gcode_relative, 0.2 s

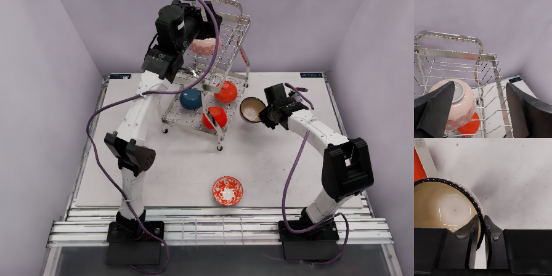R 407 -179 133, 62 -5 -78, -61 -66 -44, 7. L 532 33 494, 90 -44 5, -44 -87 22, 70. Camera -177 25 969, 51 2 -86, 0 -100 -3

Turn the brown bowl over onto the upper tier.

T1 G91 G1 X-5.9 Y1.4 Z14.8 A3.7 B-3.3 C-0.7 S0.0
T2 G91 G1 X-13.8 Y-11.1 Z3.3 A-3.4 B1.9 C-1.7 S71.0
